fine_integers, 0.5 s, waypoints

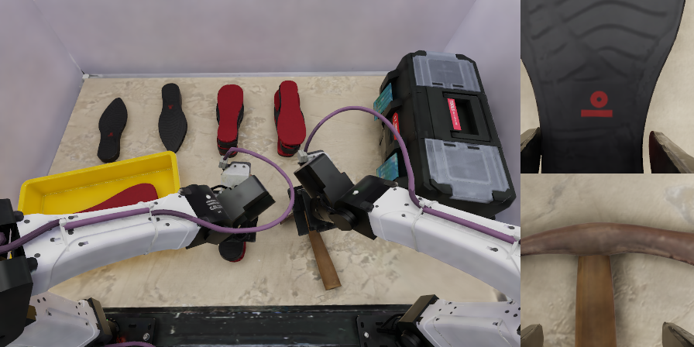R 232 -138 57, 41 8 -91, 25 -97 2, 65. L 216 52 52, 46 -2 -89, -7 -100 -1, 56. Camera 0 -7 694, 49 -1 -87, -1 -100 0
23247,-13768,5707,-30117,-3878,-6701,6508,21649,5216,5210,30423,-1048,7479,5567

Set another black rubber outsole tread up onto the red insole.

24371,-13053,3296,-29731,-3571,-7313,6482,21745,4959,3931,30366,-906,7379,1602
